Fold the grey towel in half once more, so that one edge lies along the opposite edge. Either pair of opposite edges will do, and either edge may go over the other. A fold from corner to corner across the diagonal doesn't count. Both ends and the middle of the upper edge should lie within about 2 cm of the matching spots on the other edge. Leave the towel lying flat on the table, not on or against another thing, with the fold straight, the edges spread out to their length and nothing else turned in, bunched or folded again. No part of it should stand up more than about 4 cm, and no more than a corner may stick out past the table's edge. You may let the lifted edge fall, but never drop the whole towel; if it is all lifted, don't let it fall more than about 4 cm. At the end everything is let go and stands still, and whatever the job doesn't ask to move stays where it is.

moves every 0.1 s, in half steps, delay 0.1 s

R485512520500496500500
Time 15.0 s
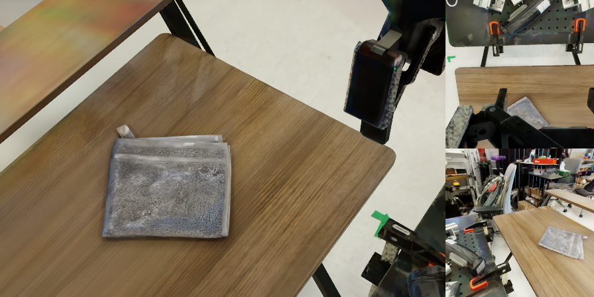C552 R539609345506600497439501421088e626518274

R472524537499492502500
R457536557499488502493
R448544570497486501493
R442544578496484500495
R440546582496484500500
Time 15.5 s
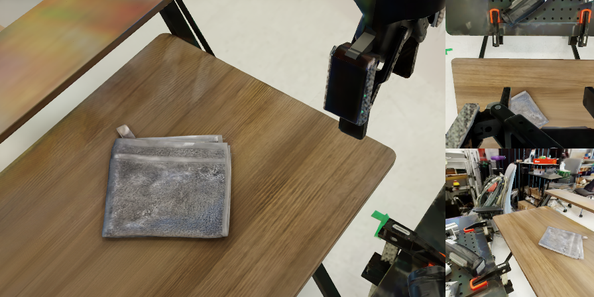C552 R533615352504600497444500417081e620517280

R437546582496484500495
R437546580496484500495
R435548579496482500493
R436548577497482501500
R435550574496484503500
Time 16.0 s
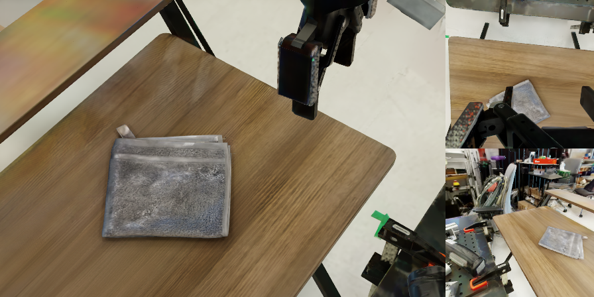C552 R524624366504600496452499412071e605516293

R436552573496484503495
R436554573494484504495
R434554572494484504500
R436556573494484504496
R436560573495484504500
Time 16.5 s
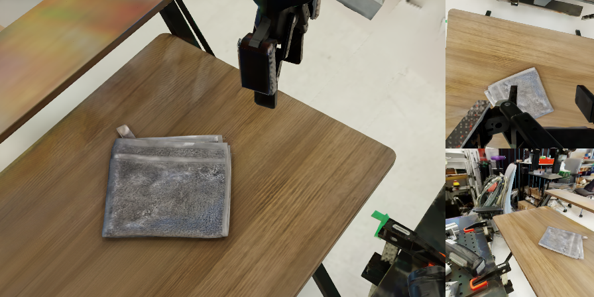C552 R515634377504600495460497408066e592519305

R437562571495484504500
R439564570495484504495
R441566571495484504495
R441566571495486504500
R442568569495486504500
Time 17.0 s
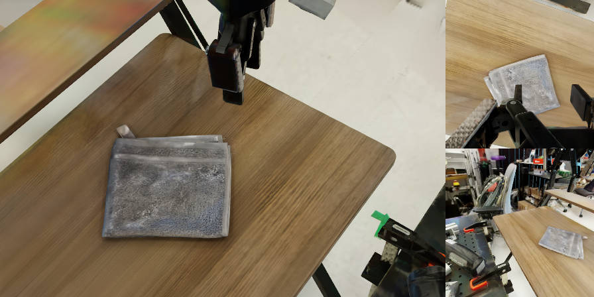C552 R506646388503600494469495405057e579526316

R443572567495484504500
R442572565495484504500
R442576560495484504491
R442578560495484506491
R443580558495484506494
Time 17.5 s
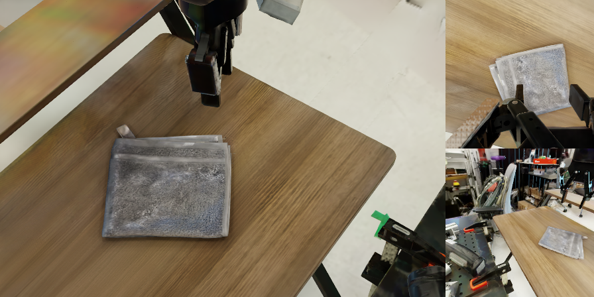C552 R499660398503600493478494403048e569536326

R446582558495484506500
R447584556495486506500
R448584552496486507500
R450586549496486507491
R453580543496486507491
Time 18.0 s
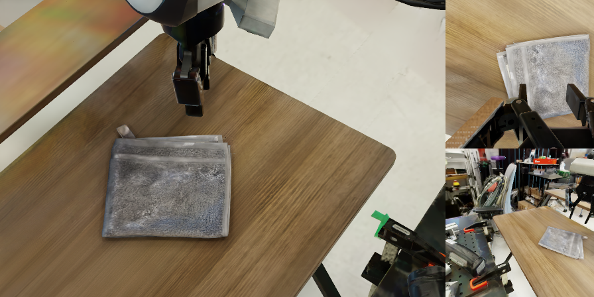C552 R493675406503600492487492401045e562548335

R458570539496488507494
R462558534496490507500
R467544528496492507500
R470534523497492505500
R475528519497494505500
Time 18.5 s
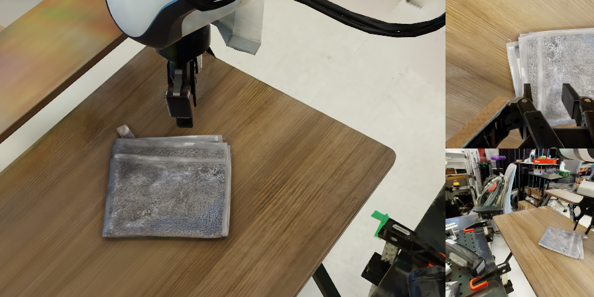C552 R490686410502600491493491401039e558559341

R477524515497494505500
R479522514497496505500
R482520513497496505500
R484520514495496504500
R485520512495496504500
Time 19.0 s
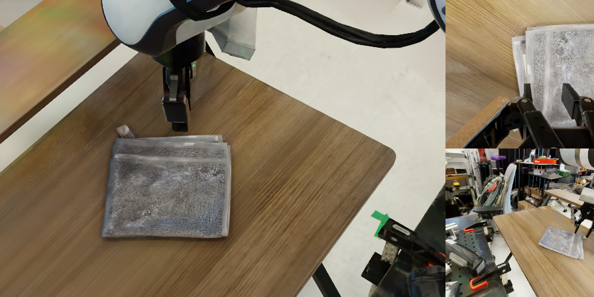C552 R488690412502600491495491401039e557563342

R486516511495496504500
R487510507
R488504505
R489500503
R490500502
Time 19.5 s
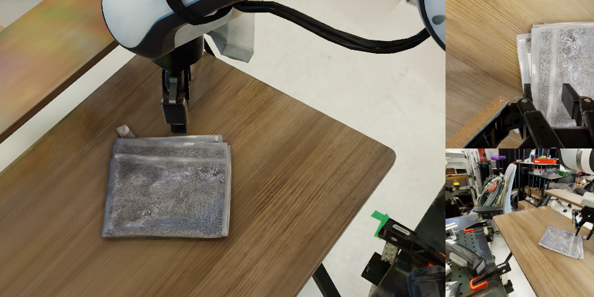C552 R487692413501600491497491400039e556566344

R494500499
R496500498
hold
hold
hold
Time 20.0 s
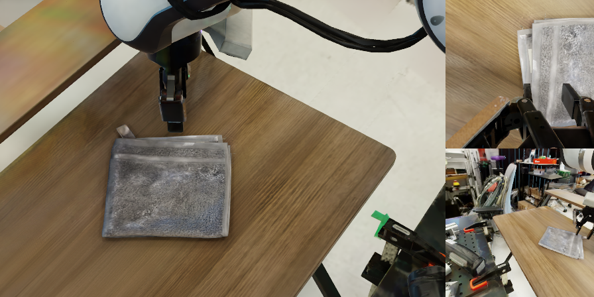C552 R486692413500599489497489401039e556567345

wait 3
R497508505
R493518510
R489534517503498499500
R485548520
R488542519
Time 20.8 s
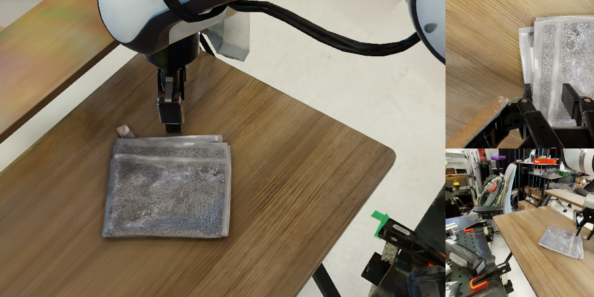C552 R485695414500599489498489401039e556570345

R489542517
R492536516503498499500
R493532514
R494528512
R496524512503496499500
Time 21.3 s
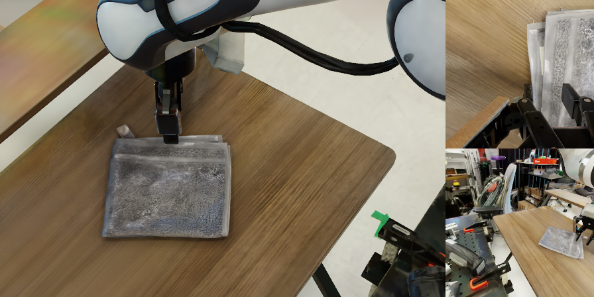C552 R484702415500599488498488401039e554576347

R497522510
R497520510
R498518508
R498516508
R498514508
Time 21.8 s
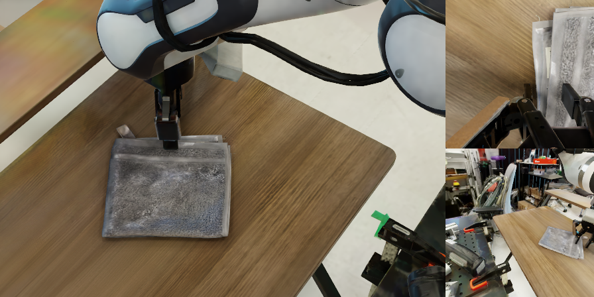C552 R484706416500599488499488401039e554580347

R498510508503498499462
R499506506503498499461
R501506507503498499465
R503510508503500499474
R505512503503500499484
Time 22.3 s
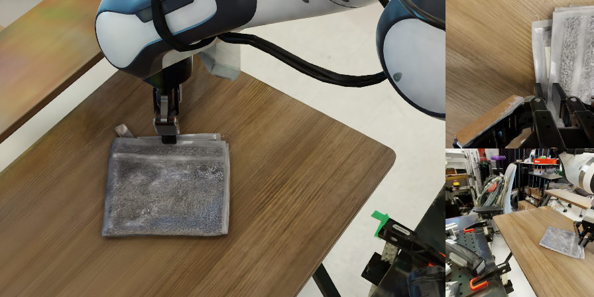C552 R483705417499599488499488401010e554581347

R504514500501498498491
R504512500503498499491
R504512502503500499491
R504510502
R504510502
R504510502
R504510502
R504510502
R504510502
R504510502
R504510502
R504510502
R504510502
R504510502
R504510502
R502482496505500498492
R500456491510500498492
R501420476519500498492
R502388461526500498492
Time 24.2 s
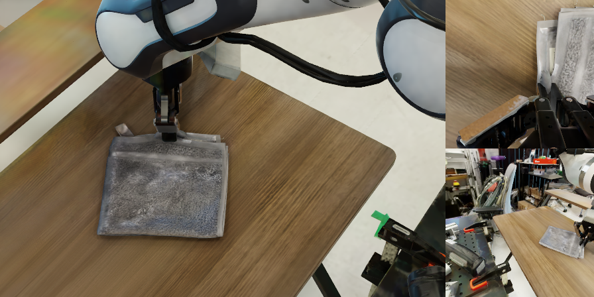C552 R482704417499600490500490400009e553577345

R509368435531502496492
R520360413534504495492
R530380398534504495492
R540404388533504497492
R544430401528506499492
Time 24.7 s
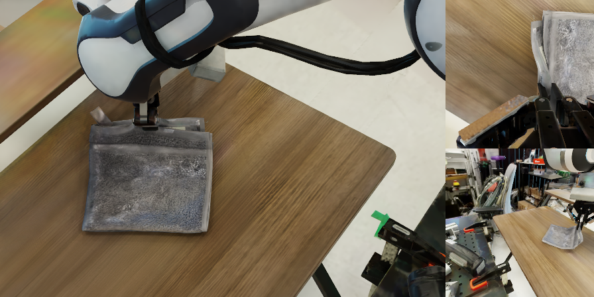C552 R477687406499600509502509400009e552560334

R546456402528506499492
R543472403531506500492
R538476425525506499492
R531492422528506503492
R527502422532506503492
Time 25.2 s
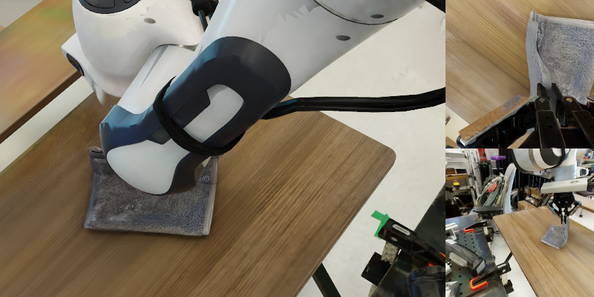C552 R480686391501597525502525403009e549549319

R527500439527506505492
R523514433527504505492
R519526440527504505492
R518528453527504505492
R515534458523504503492
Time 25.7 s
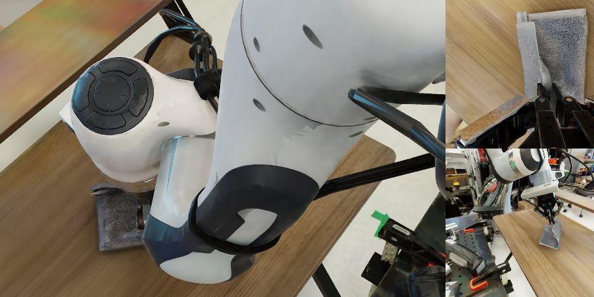C552 R481690380501591541502541409009e543550304

R514534469521504504492
R509526478518504505492
R508516484515504506492
R507502490510504507492
R506498492510502507492
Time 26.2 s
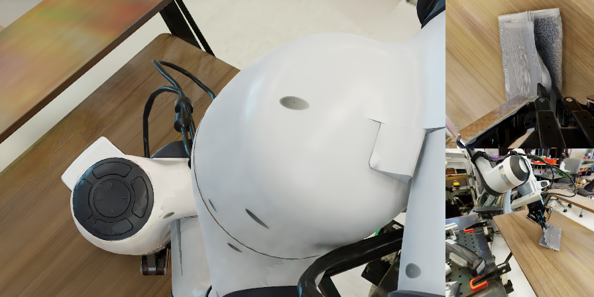C552 R482699374503587550503550413009e536558292

R506496492507502508492
R507498490506502505492
R506500488506504505492
R507504486506504505492
R507504486505504507492
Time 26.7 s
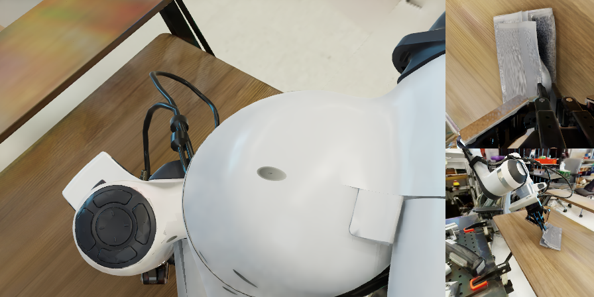C552 R482700374502585553502553415009e535561288

R507502486504502506492
R506500488502502505492
R506498488500502504492
R506498488499502506492
R506498488499502506492
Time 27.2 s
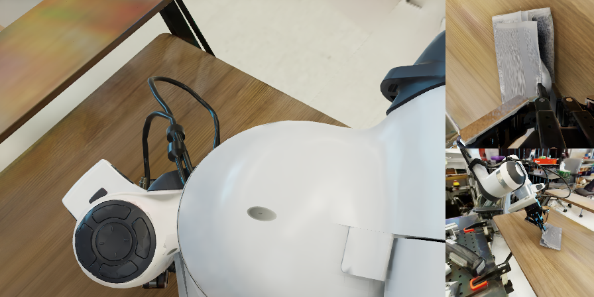C552 R482701373502584555502555416009e534562286

R506498488
R508498488
R507498490
R505498494
R505498496
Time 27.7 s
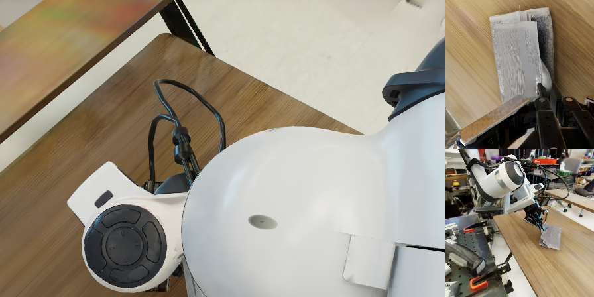C552 R482701372500584555500555416009e534562285

R504498497
R504498500
R503498499
R503498499498502499518
R503498499498502499518
R503498499498502499517
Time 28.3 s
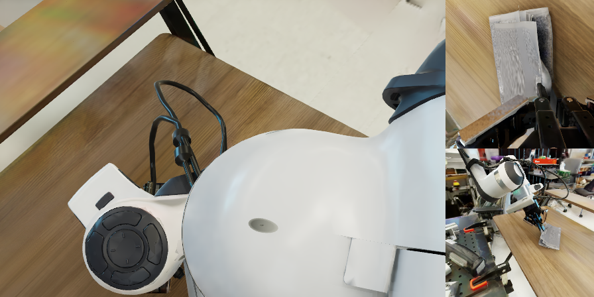C552 R483701372500584555500555416019e534562284

R498494504500500500507
R493490505
R493490505
R495492506
R496494507
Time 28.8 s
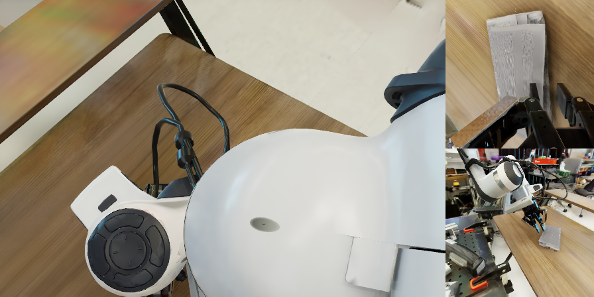C552 R483701371500584554500554416026e534562284

R499496506
R499498506
R500500504
R499478488501500498512
R500454473501500498512
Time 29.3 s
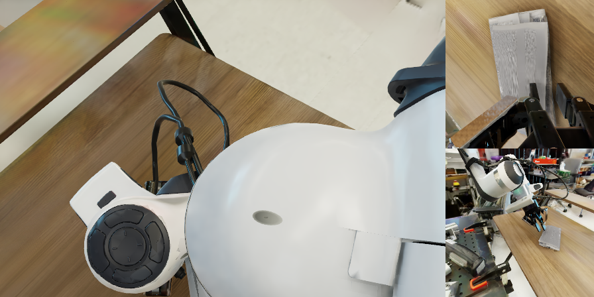C552 R483700371500584554499554416029e536559284

R500414457501500498528
R503380441501500498520
R508356437498500499539
R514346438496500498530
R520364447496500500532
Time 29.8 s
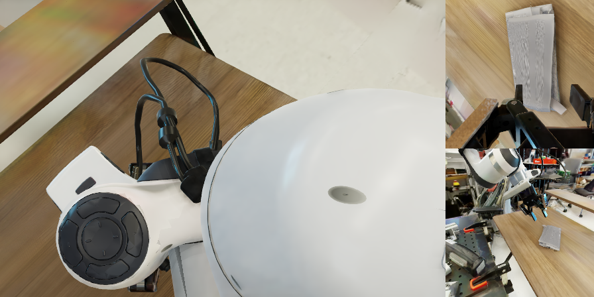C552 R480681366500583556499556417065e543549280

R521386459494500499524
R521432468494498499515
R516466477496498498506
R513490484
R506500488
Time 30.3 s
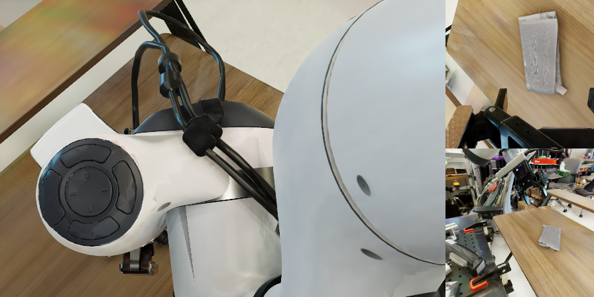C552 R482666362501584554499554416088e554536279

R504500488
R498498490
R499498493
R499498497
hold
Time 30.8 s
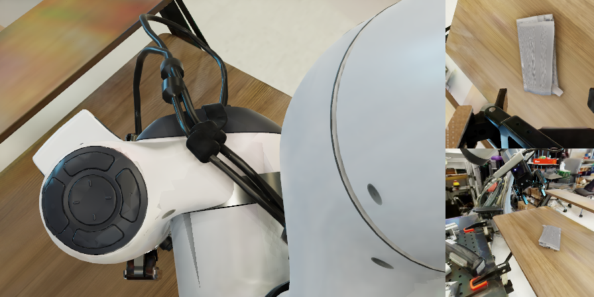C552 R483666360500584555500555416088e555535278

hold
hold
hold
hold
hold
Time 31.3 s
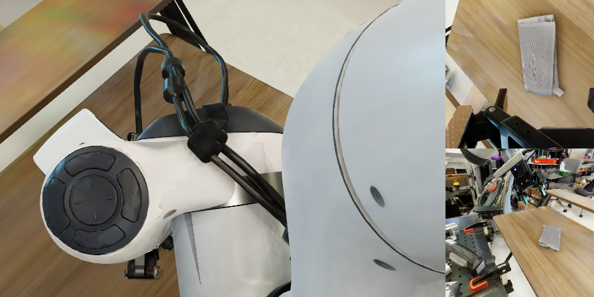C552 R483666361501584555500555416088e555535278

hold
hold
hold
hold
hold
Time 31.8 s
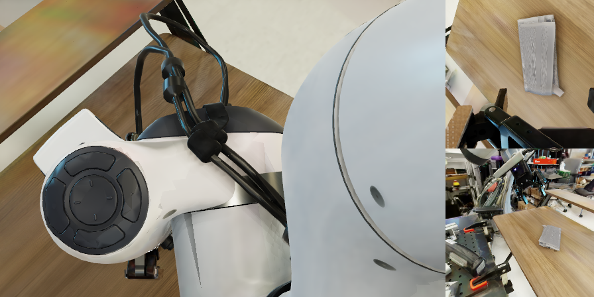C552 R483666361501584555500555416088e555535278

hold
hold
hold
hold
hold
